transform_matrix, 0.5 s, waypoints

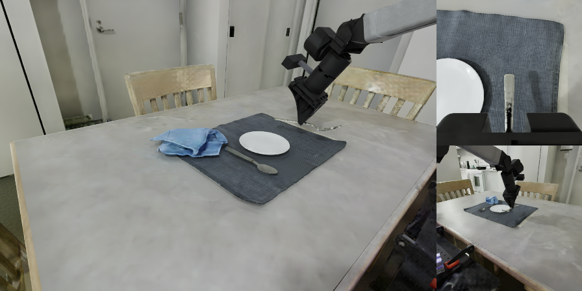R 517 -90 64, 49 7 -87, 15 -99 0, 8. Camera 197 522 314, 66 -59 -47, -65 -76 5
matrix: 0.859 0.151 0.489 0.517 0.133 -0.989 0.073 -0.090 0.494 0.003 -0.869 0.064; gripper: 0.008

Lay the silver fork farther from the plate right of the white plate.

matrix: 0.829 0.033 0.558 0.552 0.025 -0.999 0.021 -0.071 0.558 -0.004 -0.830 0.042; gripper: 0.000
